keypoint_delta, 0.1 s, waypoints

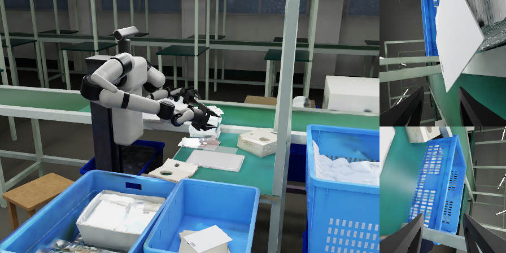R 111 551 1571, 82 37 43, 37 -92 9, 43. L 50 653 2223, 69 23 -69, -17 97 16, 39. Camera 812, 0 34 94, 100 0 0

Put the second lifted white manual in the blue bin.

R500500500498504499502496500 L506546484509473491499470501
